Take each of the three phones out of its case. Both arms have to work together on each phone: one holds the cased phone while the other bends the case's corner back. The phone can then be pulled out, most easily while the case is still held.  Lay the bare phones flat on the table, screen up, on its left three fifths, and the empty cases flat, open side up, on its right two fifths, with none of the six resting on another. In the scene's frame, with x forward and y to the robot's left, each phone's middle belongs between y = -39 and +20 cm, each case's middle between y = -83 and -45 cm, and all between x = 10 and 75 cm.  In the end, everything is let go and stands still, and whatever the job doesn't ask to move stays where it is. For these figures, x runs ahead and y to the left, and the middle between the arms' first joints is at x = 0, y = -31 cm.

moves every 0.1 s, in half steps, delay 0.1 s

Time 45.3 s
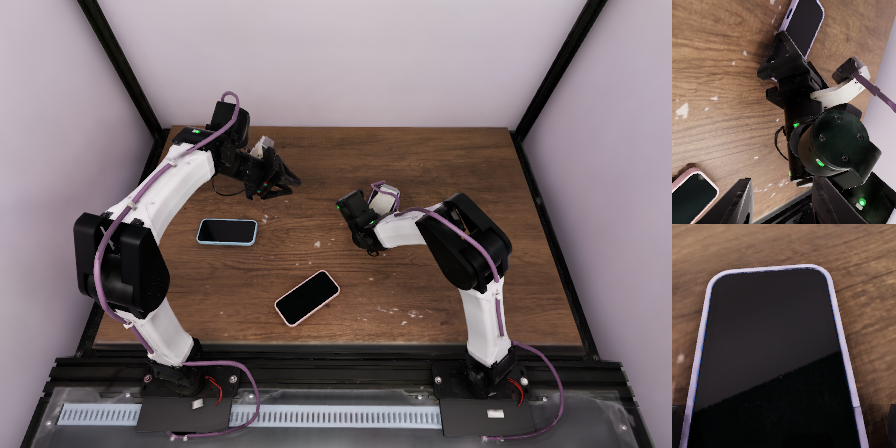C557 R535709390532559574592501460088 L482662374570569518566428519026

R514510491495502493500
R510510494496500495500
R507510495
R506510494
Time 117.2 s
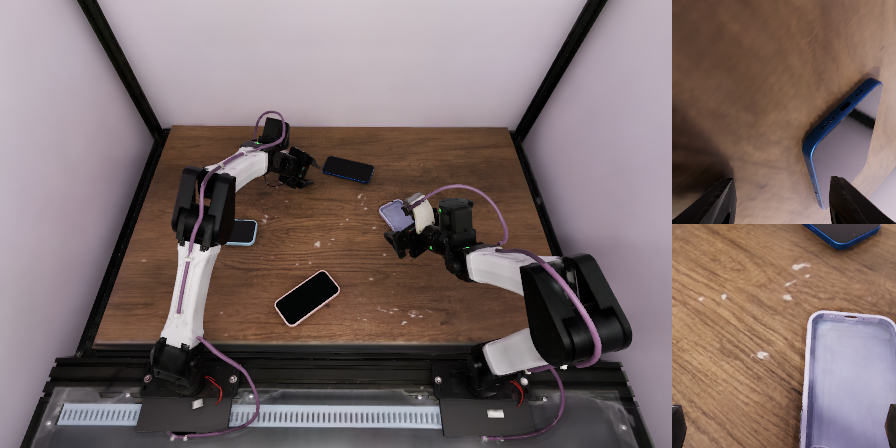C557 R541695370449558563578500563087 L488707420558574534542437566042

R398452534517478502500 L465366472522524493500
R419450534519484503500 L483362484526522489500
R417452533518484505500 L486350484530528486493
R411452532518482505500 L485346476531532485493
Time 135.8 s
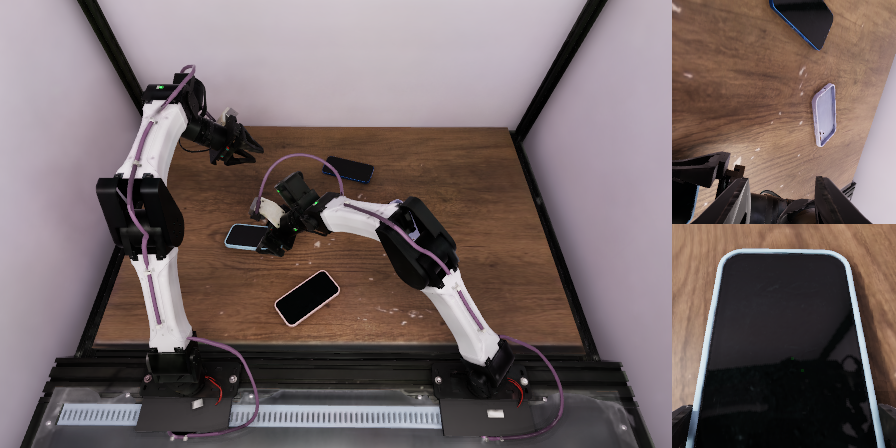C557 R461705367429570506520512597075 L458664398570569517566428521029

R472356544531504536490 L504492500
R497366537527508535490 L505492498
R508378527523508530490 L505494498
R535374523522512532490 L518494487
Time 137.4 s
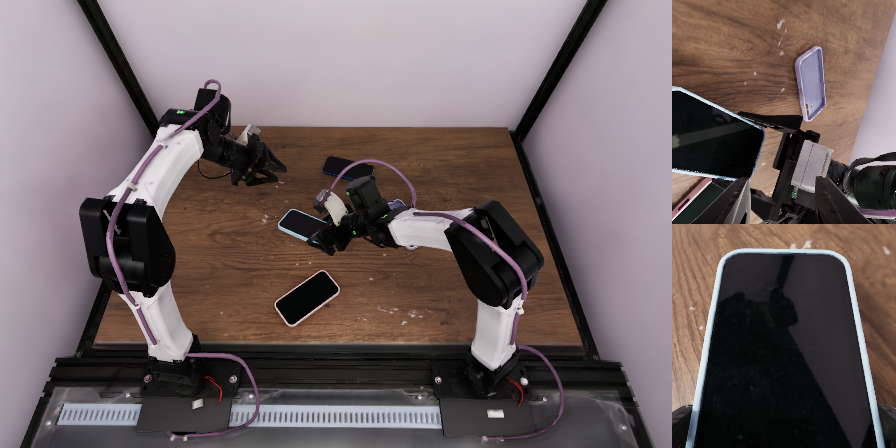C557 R496697367427563527547518587075 L476662379571569516566427520029

R546398533527514530490 L547508484503496504500
R542398531527514530490 L540510496504494502500
R547402527527512530490 L540520496501494503500
R536404526526510527490 L535520498501494503500
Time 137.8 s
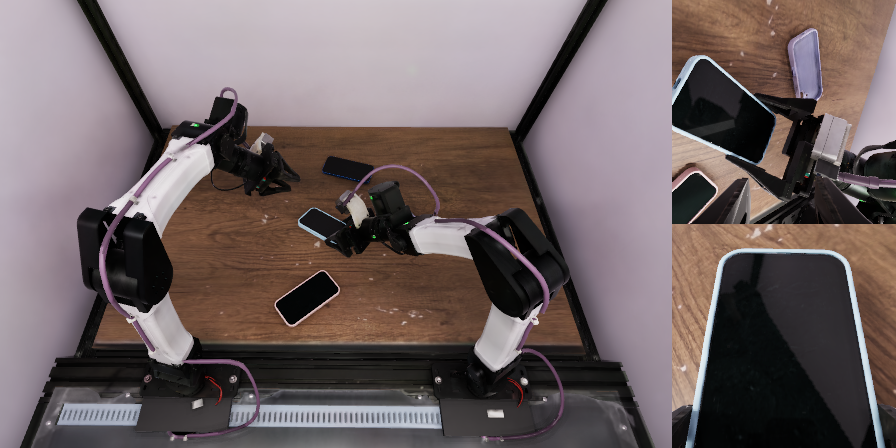C557 R507697366429562534555520581075 L483662374571569516566427520029

R525404529529506527490 L535520507503496504500
R516406526529504527490 L530520516504494502500
R512410524528502524490 L530522520504496502500
R508412524528502524490 L526526518
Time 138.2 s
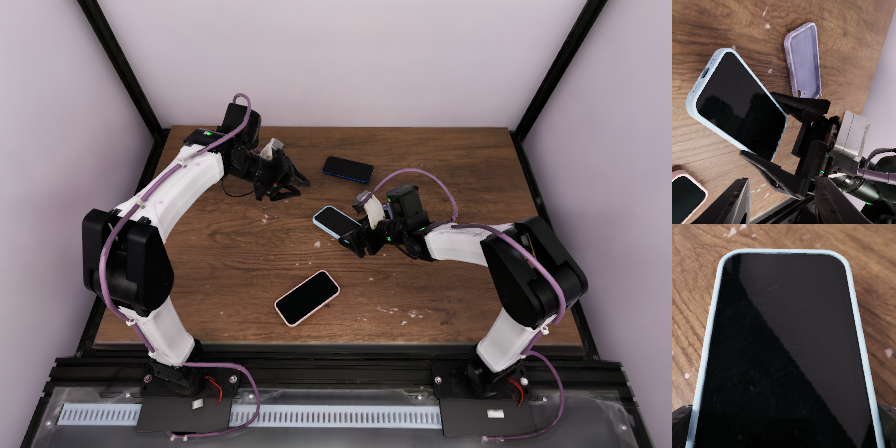C557 R514696367429560537559522577075 L487664374571568516565427520029

R497410528529500522490 L518524517
R490410527530496520490 L517528516
R485410528530496520490 L517534516499496506500
R485412528530496520490 L518536517499498506500
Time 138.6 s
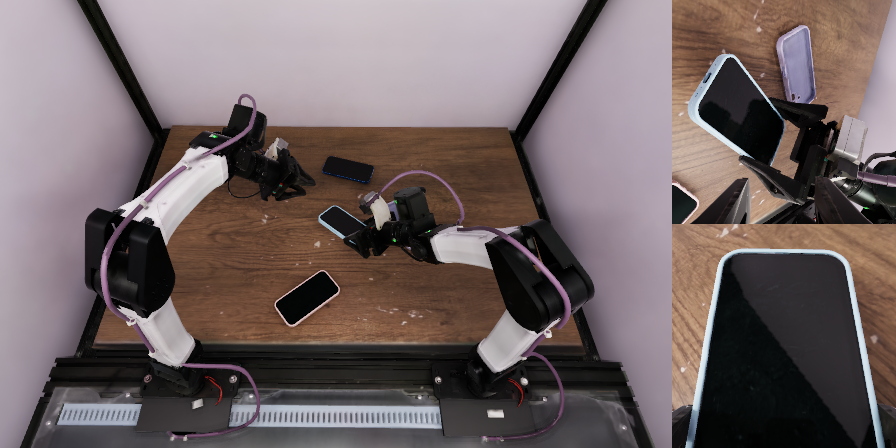C557 R516696367429559539561523576075 L490664374572567518565426519029

R486412527531496519490 L520538517497498505500
R484412526529496518490 L516538517497498505500
R484414526529496518490 L511540517497496505500
R484414526529496518490 L510540515496498507500
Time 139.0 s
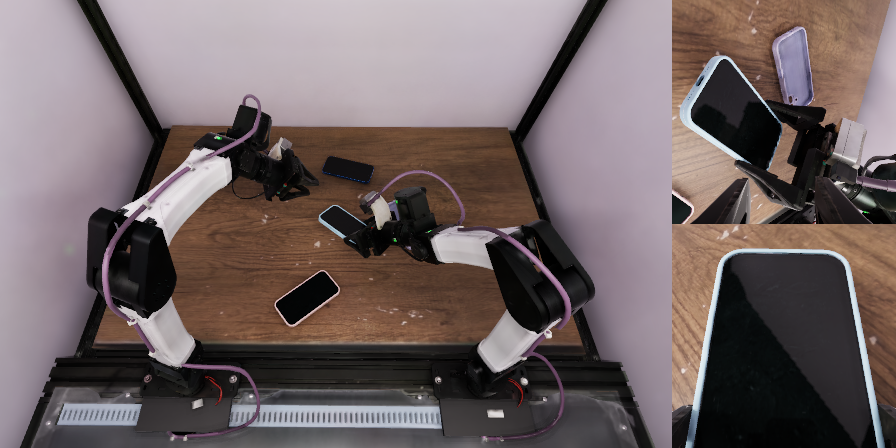C557 R516695367429558539561523576075 L492664375572567519565426518029

R486422527527496517490 L509538514494498506500
R488438523522496514490 L509534514495498504500
R491462518516498508490 L508534515495498504500
R491480513509498505490 L508534515497498505500
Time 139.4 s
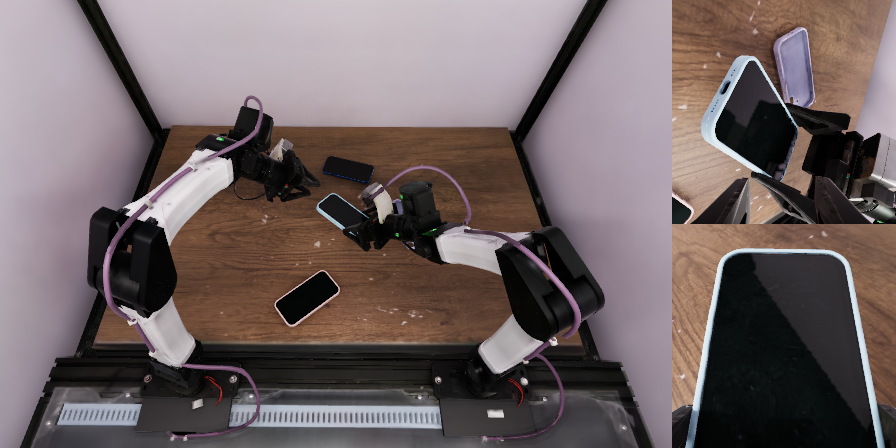C557 R515687369425549543558520579075 L492665375571567519565426518029

R494488511506500501490 L505532512497498505500
R496492507 L503518506
R496494507 L501504503
R497496505
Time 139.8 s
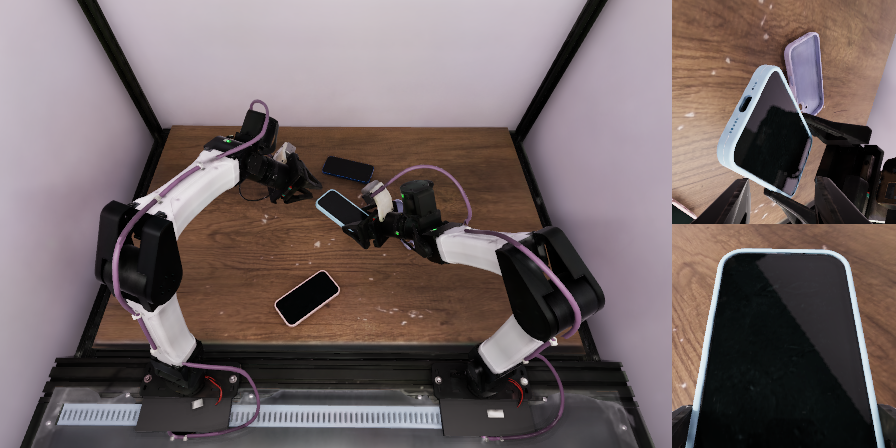C557 R515685369424548544558519579075 L493669376570569519566428520029

R499496506
R501502503
R504504502
R502506501
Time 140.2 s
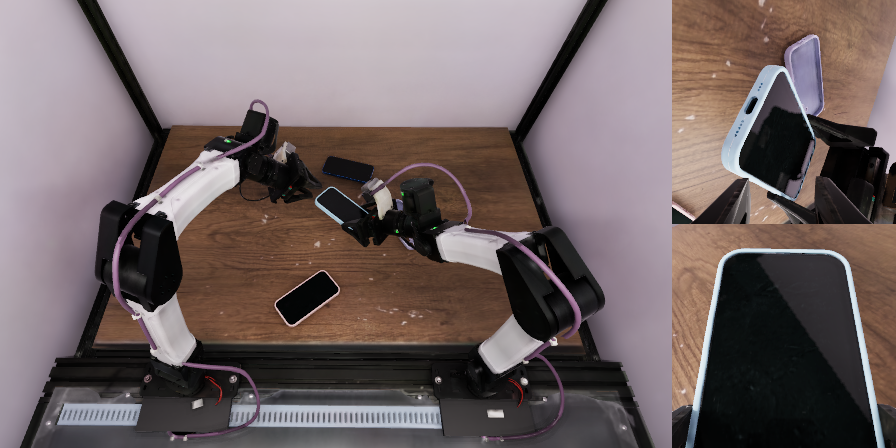C557 R514684370424547545558518580075 L493670377570569519566428520029

R504506502
R502506501 L501496498
R502506501 L501496498
R503506499 L501496498
R503504499
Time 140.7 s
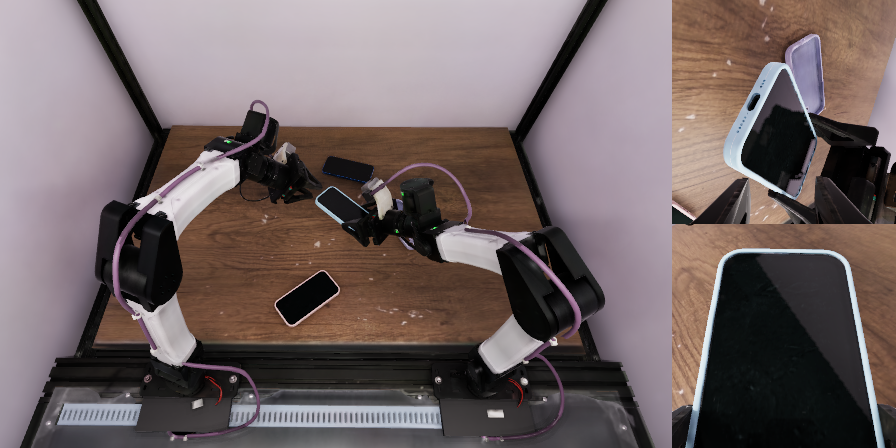C557 R515684370424547545558518579075 L493670376570569519566428520029

R501504498
R501504498
R501504498 L505500503500502500500
R501504498 L511504506499504502500
R501504498 L513512505
R501504498 L512518507
L509518509
L508520511
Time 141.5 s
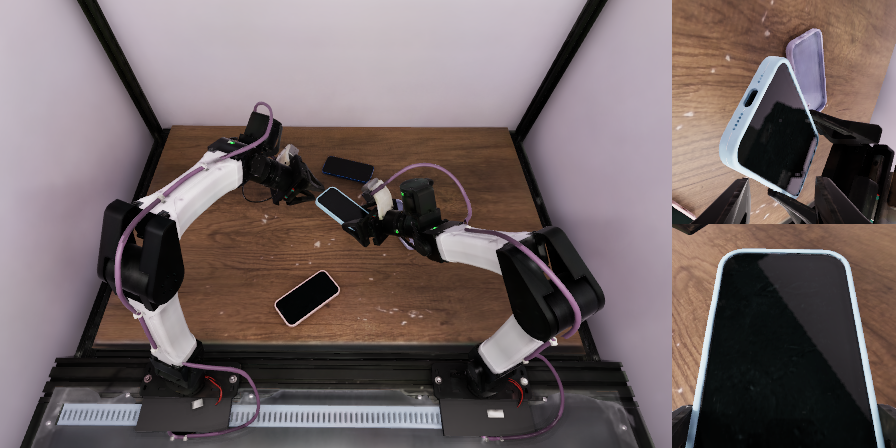C557 R515685370424547545558518579075 L495671376570570517567428520029

L507522513
L506528510
L505532507
L503528506
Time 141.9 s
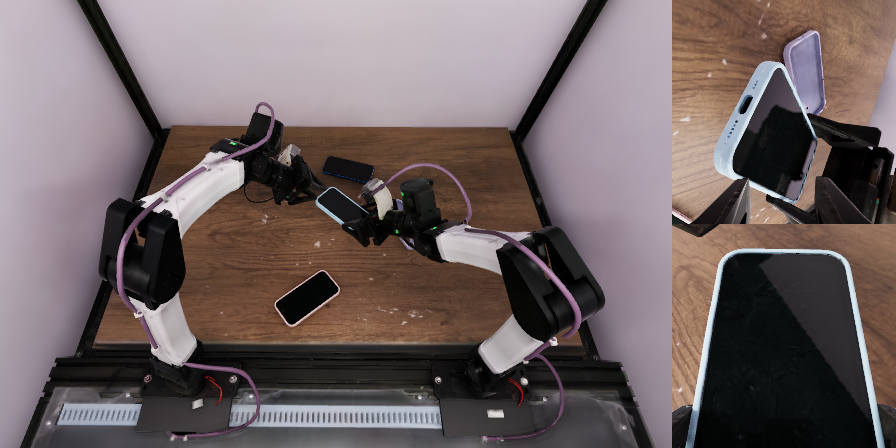C557 R515685370424548545558518579075 L495672376570569518567428519029

L503522508
L503518508
L501518507
L501518507
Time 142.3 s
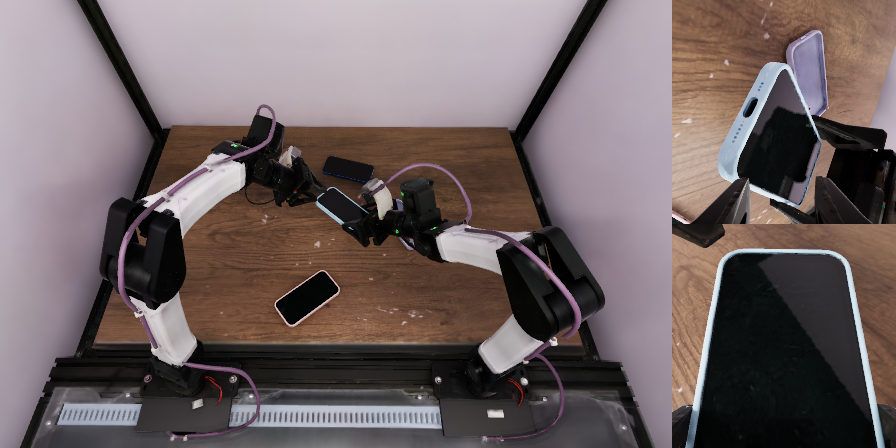C557 R515685370424548545558518579075 L496673377570569518567428518029

L500516504
L499510502
hold
hold
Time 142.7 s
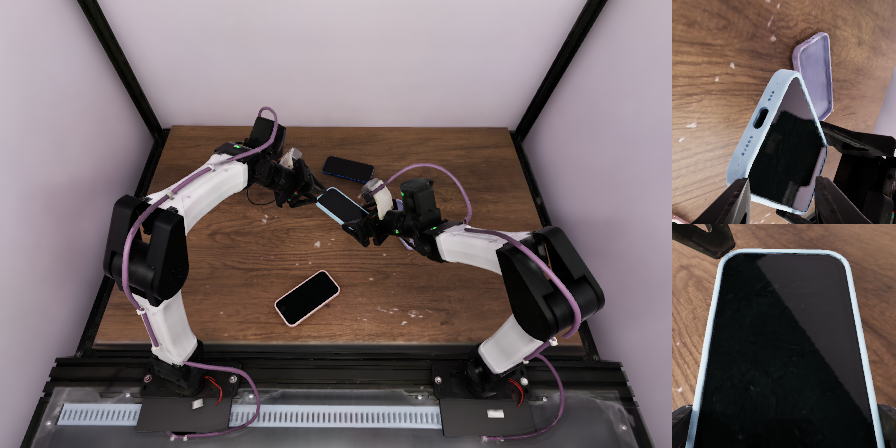C557 R515685370424548545558518579075 L496675377569570517567429519029

hold
L500506500
L500512500
L500512500
L498514499
R497494501 L498516499
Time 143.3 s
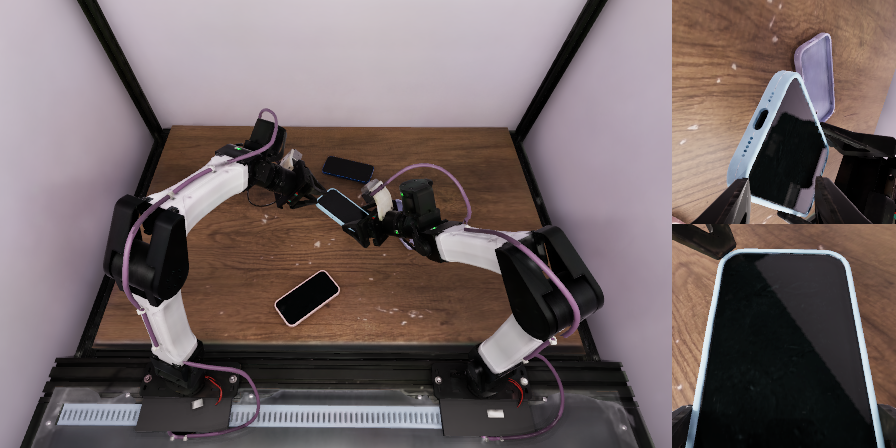C557 R515686370425549545559518579075 L496676377569570517567428519029

R497494501 L498518499
R497492501 L498514499
R498490504 L498508499
R496490503 L498506499
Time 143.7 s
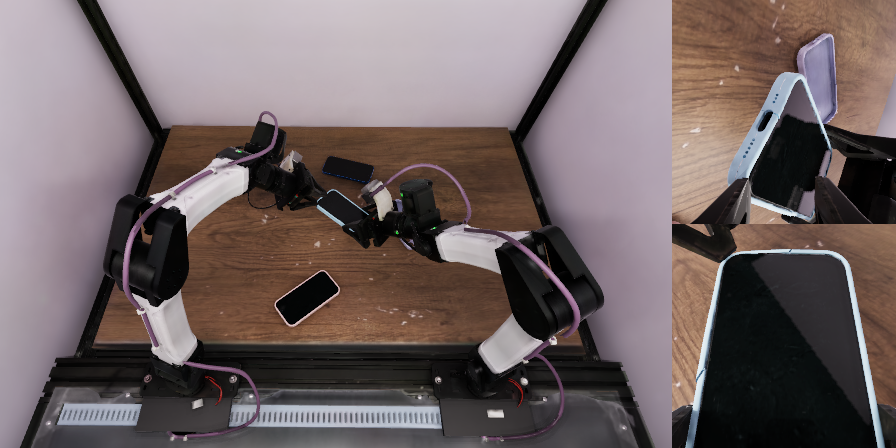C557 R515686370425549545559519578075 L496677377570570518567428518029

R496490503 L498506499
R496490503 L498506499
R496490503 L498506499
R496490503 L498506499
R496490503 L498506499
R496490503 L498506499
R496490503 L498504499
R496492503 L498504499
R496492503 L498504499
R496492503 L498504499
R496492503
R497492501 L499504497
R496492503 L501504498
R497492501
R497492501
R497492501 L498508499
R497492501 L497512496
R497492501 L497518496
R497492501 L500522496
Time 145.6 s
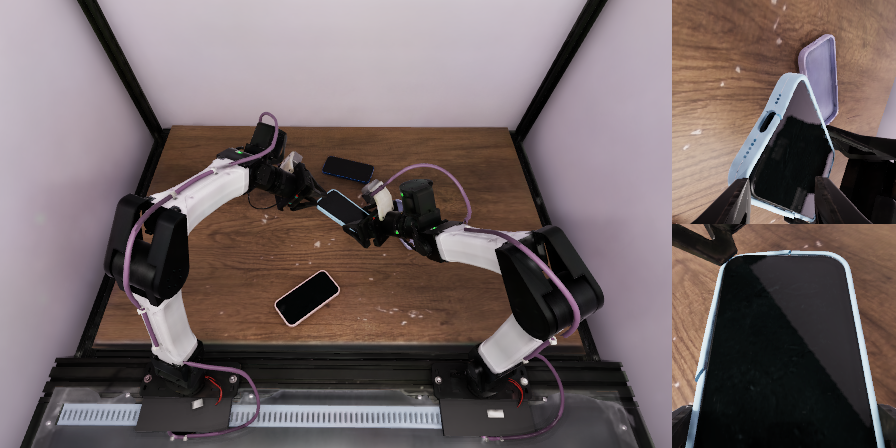C557 R515686370426549545559518578075 L496678377570570518567428518029

R497492501 L502520496
R496494498 L504514497
R500504496 L511498501
R503508495 L514490503
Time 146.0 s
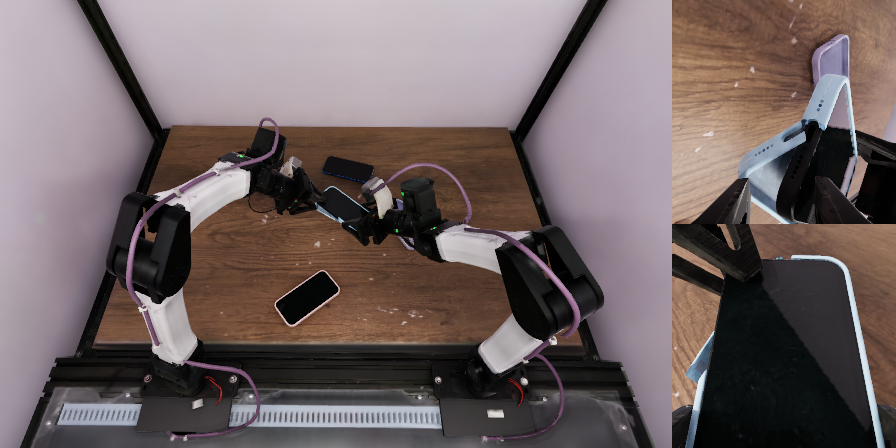C557 R515684371424546546559517579075 L495682377569571517568429520028

R503508495 L519488503506500485500
R503508495 L522486505510500472500
R501508494 L525484504513500457493
R497502494 L522472505516500448493
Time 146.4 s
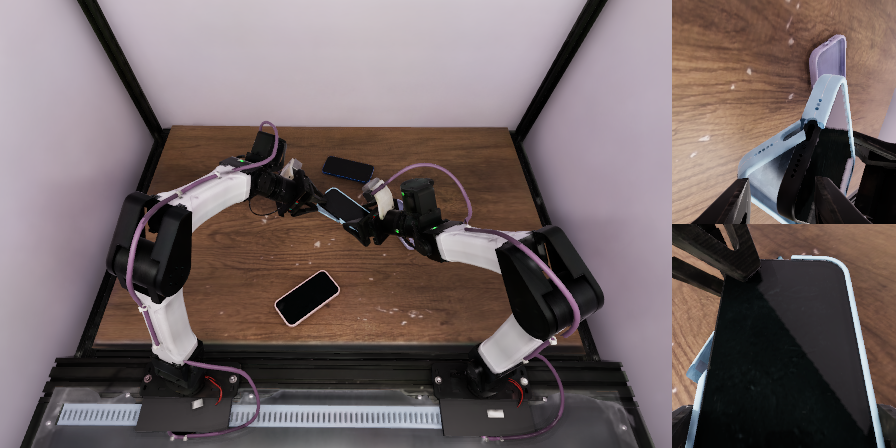C557 R516686371426549546560518578075 L496684377572567517564426520027

R494490499503496504490 L519456508521500443492
R492486503504496505490 L513450509523500444495
R492486503504496505490 L507450508522500450495
R492488503504496505490 L503452506520500458500
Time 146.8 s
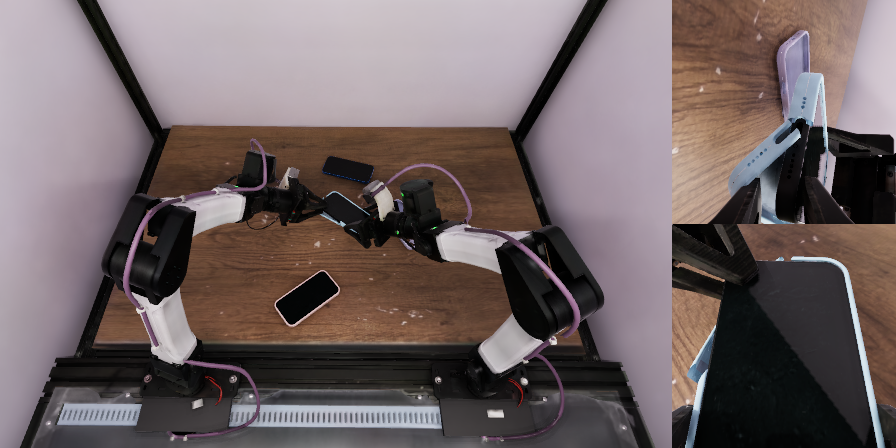C557 R516687370426550545560519578075 L497686376586547521544412517018

R494488503504498505490 L503454506516502470483
R496494503 L505462507512502481484
R499496502 L504474505507500490492
R500506496 L504486502505500496493
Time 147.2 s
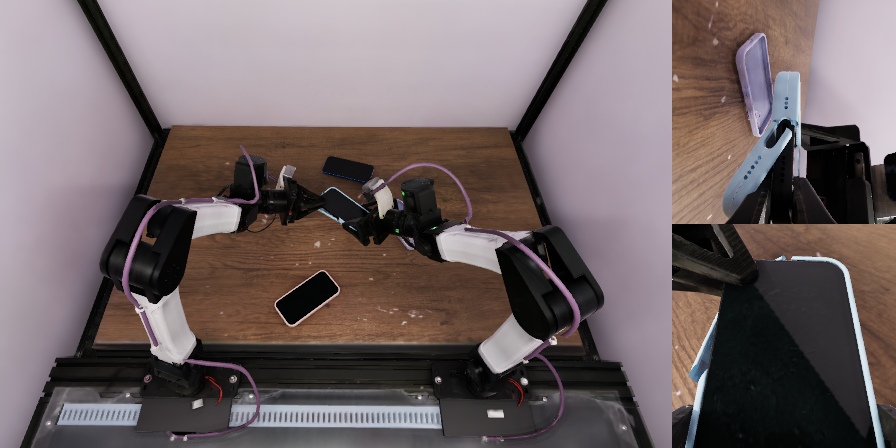C557 R515684371424546546559518579075 L497681378592532524530405511009

R501512494 L503492499501500498493
R501512494 L503494499
R501512494 L503494499
R501510494 L503494499
R503510495 L503494499
R501510494 L503494499
R503510495 L503494499
R501510494 L502494501
R503510495 L502494501
R503510495 L502494501
R503510495 L502494501
R503508495 L502494501
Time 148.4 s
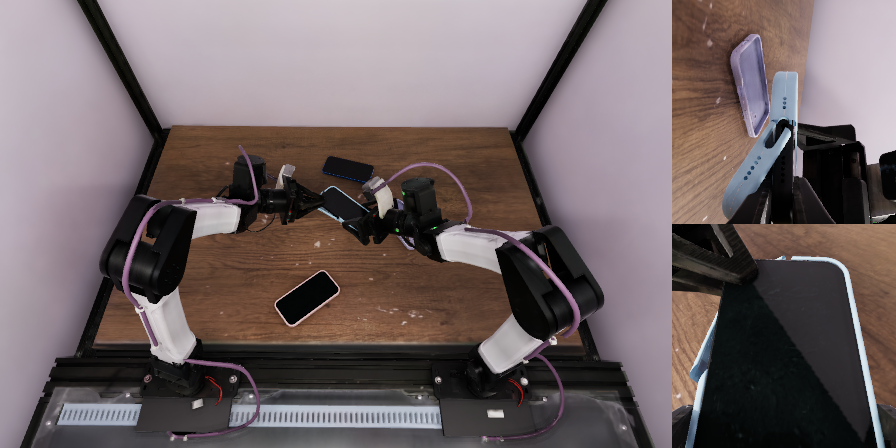C557 R515684371424546546559518579075 L497681377592532524530405512008

R502508496 L502494501
R502506496 L502492501
R502506496 L501492503
R502506496 L501492503
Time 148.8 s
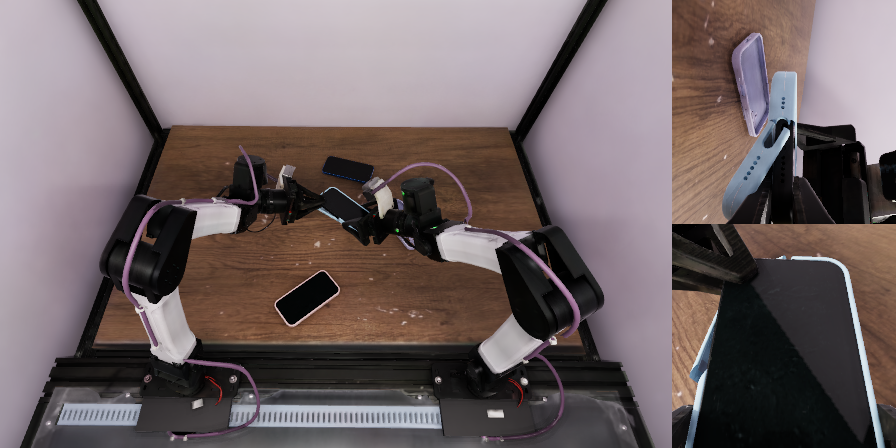C557 R515684371424547546559519579075 L497681377592532524530405513008

R501506498 L501492503
R501506498 L501492503
R501504498 L501492503
R501504498 L501492503
R501504498 L501492503
R501504498 L501492503
R501504498 L501492503
R501504498 L501492503
L501492503
L501492503
L501492503
L501492503
L501492503
R501504498 L501488503506500501493
R501504498497500496490 L502484501509502505493
R499506497496498495490 L504474500514504512493
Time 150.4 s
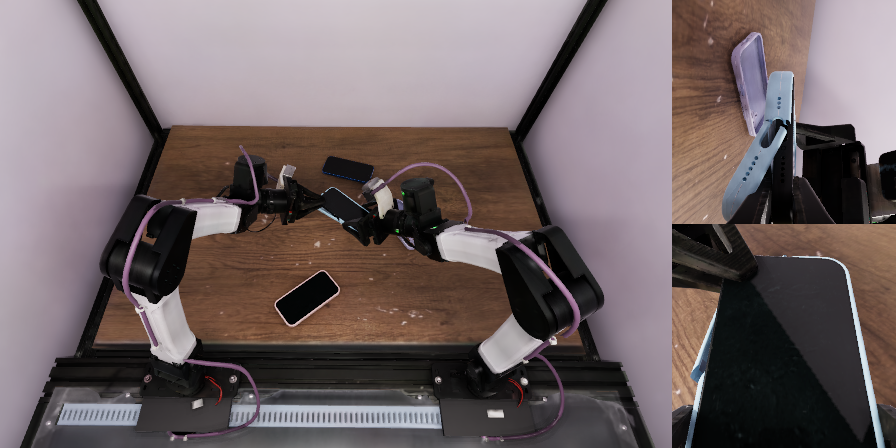C557 R515685371425547545559518579075 L497681377592532523531405511008

R499506497493498492490 L504466500517504520493
R499506497490498493490 L505462498522506527494
R500510496488500493490 L509460496524506531494
R502512496488502496490 L504464497521506529494
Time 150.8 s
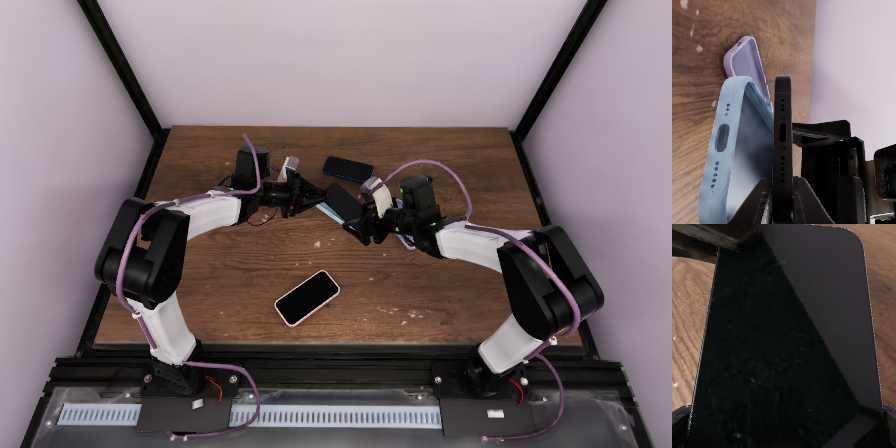C557 R515685371425550544557515581075 L499676378590538523539408502008

R501512498488504498490 L499468502517504527494
R508512493489506499507 L487468511513502518494
R515516488489506499500 L478464520509500514494
R533526472488506496500 L465456531507500508494
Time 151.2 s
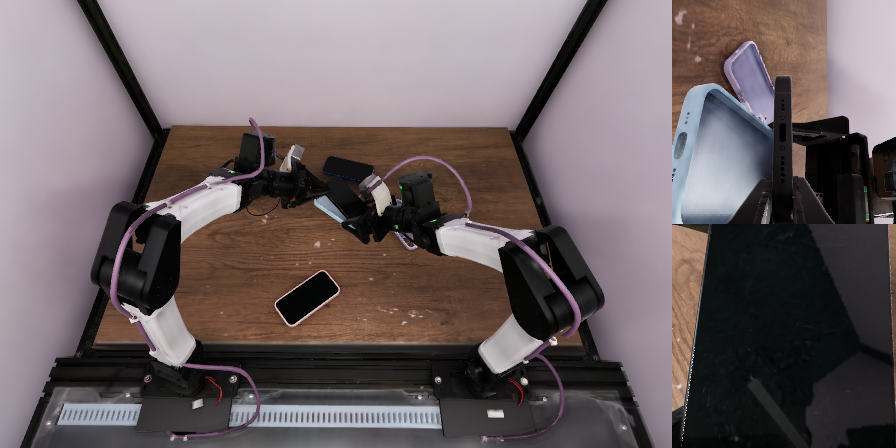C557 R514683371425550543556515581075 L500671378586546523548413494008

R548536460487504495500 L454446544506498506494
R574554446487504491500 L434460553501496503494
R598580434480504487500 L410482563495492502494
R587604438471504482500 L409506565494486503494
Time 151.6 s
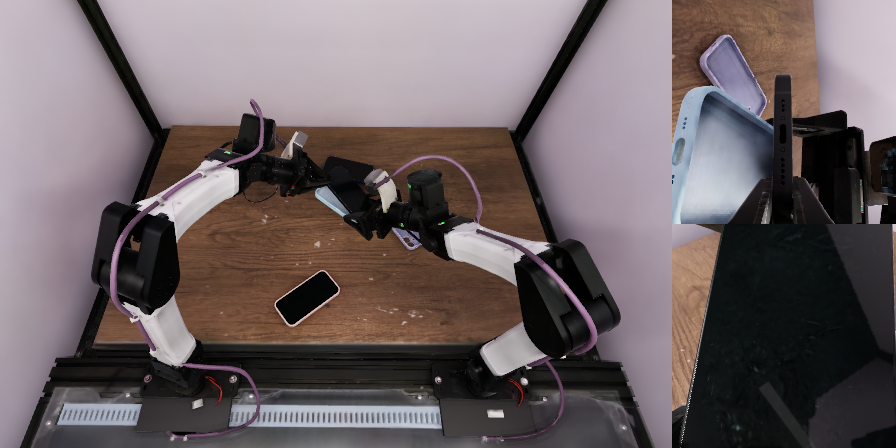C557 R516675369422542546555510583076 L500661378587546517548413489008

R571604456465510484500 L419520559495482504494
R568574475475514487500 L449544516484492501494
R588564479484518487500 L462560491472502497494
R611568475484522487500 L446572492467500494494
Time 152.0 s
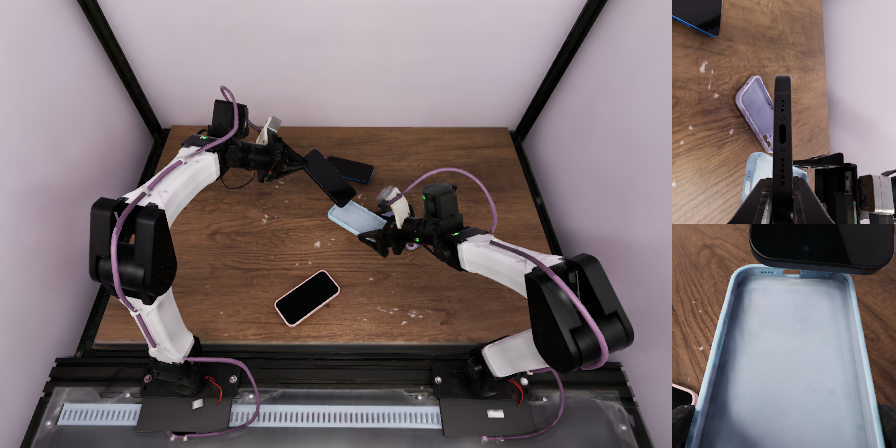C557 R525682361422548541552511585076 L487661388584548526551415491008

R621568476485524485500 L432586487460500490494
R616570473483522484500 L428586482457500487494
R613572469483520484500 L434586472457502484494
R590570471480518487500 L454574467461504484494
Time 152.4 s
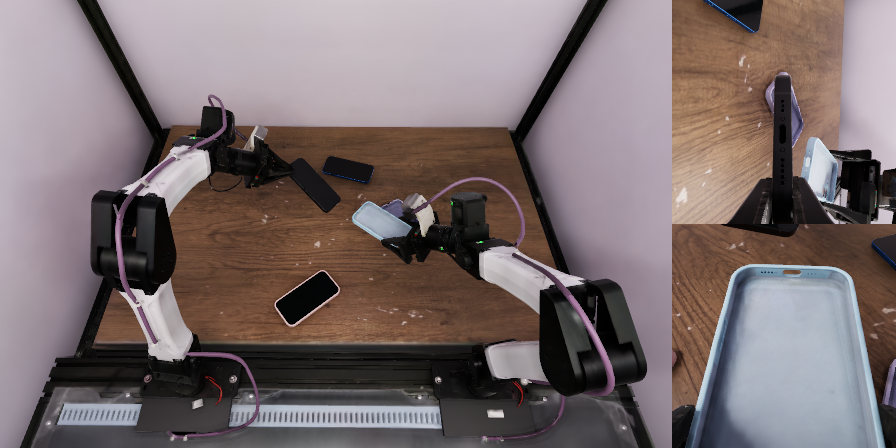C557 R541684360427549548557505582076 L475670390583551523552414502008

R589572468479518489500 L456574463459504483494
R593572465479518489500 L453574460458504480494
R606574459479518489500 L444580461455504478494
R589568464478518491500 L453566464458502480494
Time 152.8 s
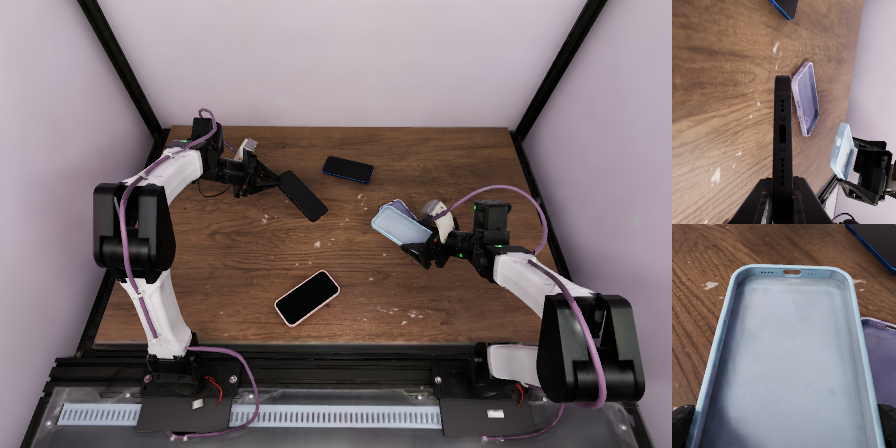C557 R553687358432551552560500580076 L467680388584552517551414511008

R583568458478516491500 L456556468459500479494
R582570453477514492500 L460542470464500479494
R595572448477516492500 L453542473463500476494
R579568453475516496500 L462536473465498477494
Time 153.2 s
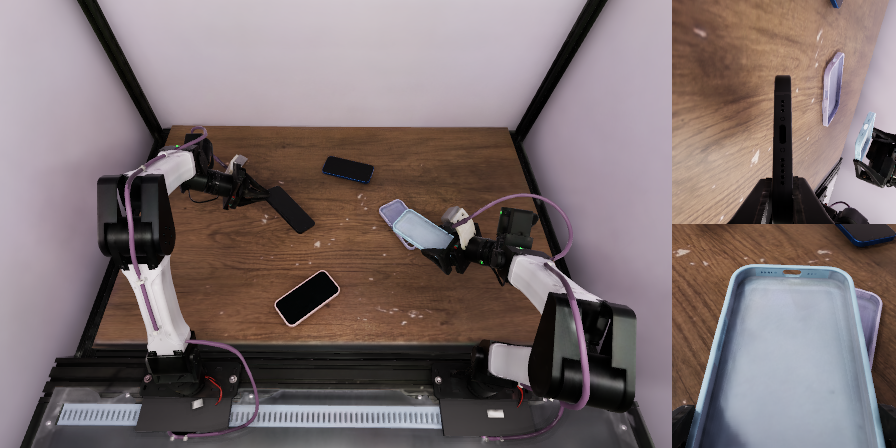C557 R563689357436553555563494578076 L460688387584553511550416519008

R572570450474512498500 L468540470465496477494
R572568450474512498500 L481536467467496476494
R584564452476514499500 L483534473469496477494
R571550460478514500500 L488528476472494476494
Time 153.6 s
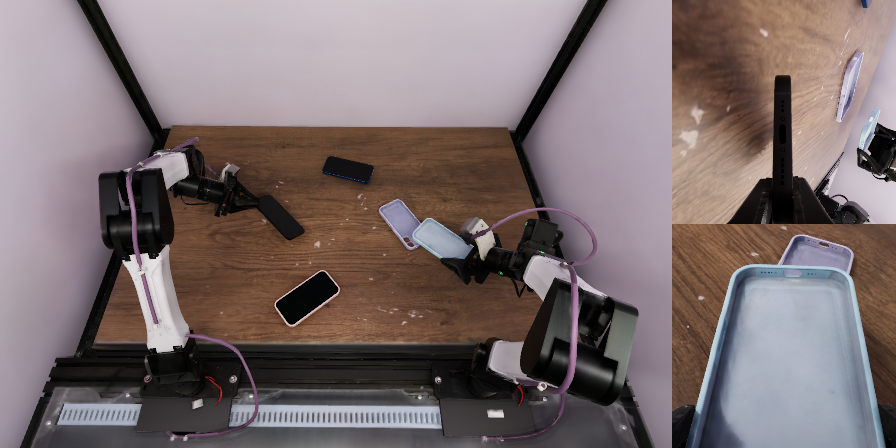C557 R577695353442557558566492575076 L454697386585552506549416525008

R557546465481510501500 L491524479474492477494
R545546467481508501500 L498516478475492478494
R543550466479510505500 L501518480476494481494
R540548467479512505500 L501520480477494483494
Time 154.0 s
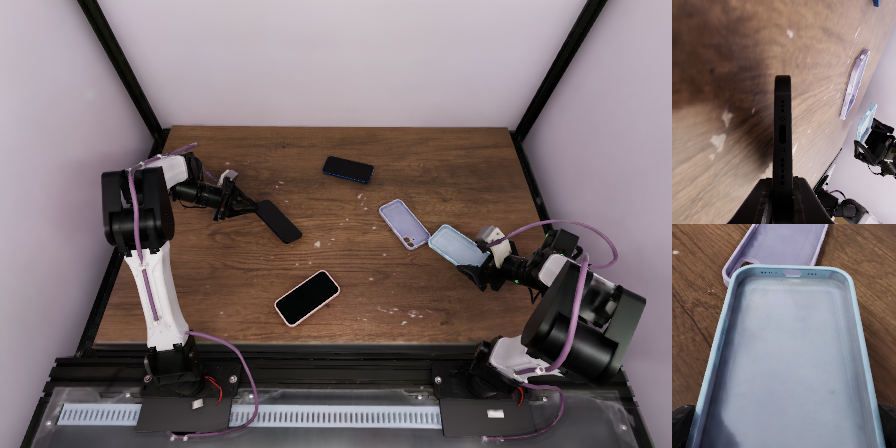C557 R586698351445558559566488574076 L453700385587550505547415526008

R527546471478510507500 L501520480477492483494
R518546474479510509500 L499518481478492486494
R512546477478510511500 L500520479477492488494
R510546476478512511500 L498520478477492488494
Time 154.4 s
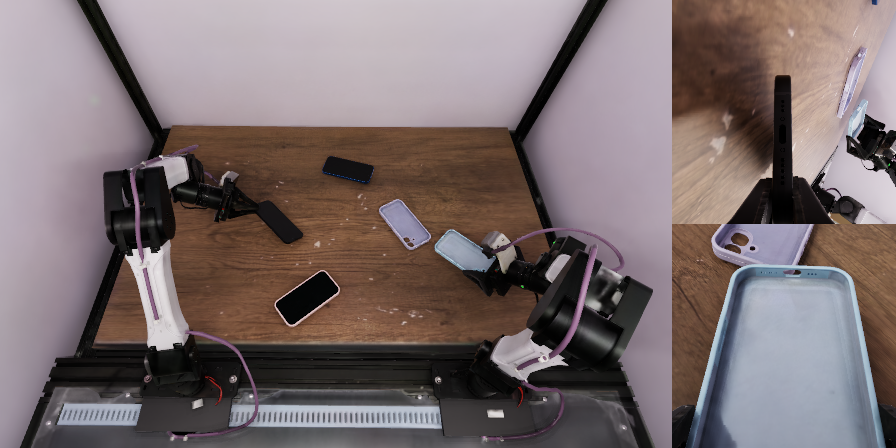C557 R588702350445559559565486575076 L453700385587548505546415527008

R511542479479514509500 L498522478477492488494
R510542481479514509500 L498522478477492488494
R508546477478514511500 L498522478477492488494
R504544475477514513500 L498520478477492488494
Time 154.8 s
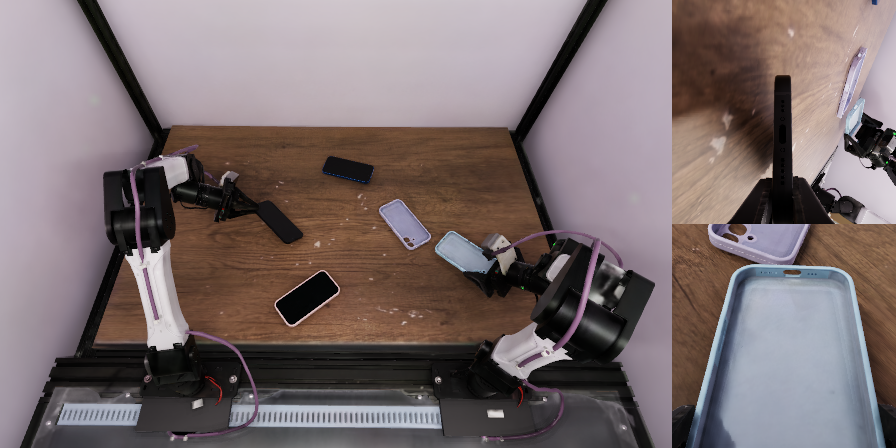C557 R589703350445559559564485575076 L453700385587548505546415527008

R503540472477514513500 L498522478477492488494
R502536471477516513500 L500520479477494488494
R500534470475516514500 L500514482481496492494
R498536470475516514500 L502506488488498496494
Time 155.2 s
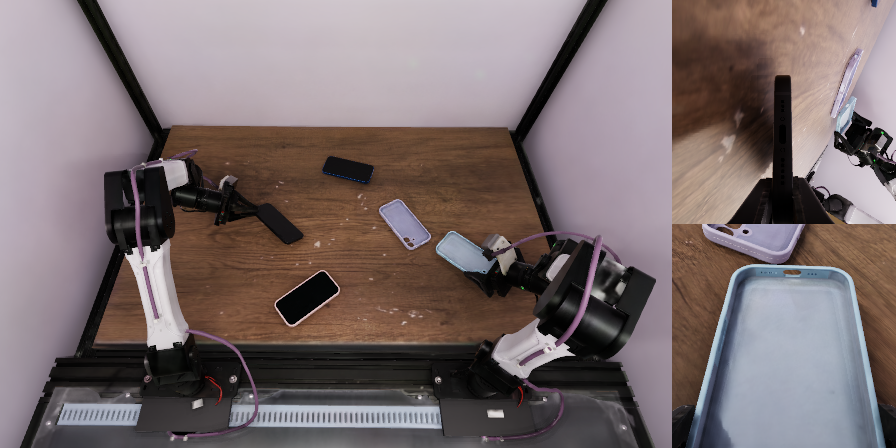C557 R590704351446559560564483575076 L452702384590544505540414533008

R497536467474516516500 L503502490493500501494
R496534469475514514500 L502500492
R495528475478510511500 L500498496
R497516485486506506500 L499498497
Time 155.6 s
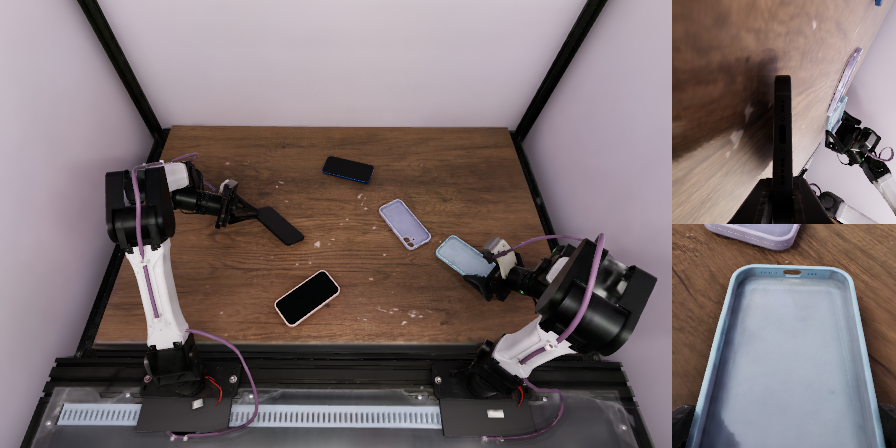C557 R590707348445560559568491572076 L453703383590543504539415536008

R498510490490504502500
R499506493493502501500
R499504493
R501504494
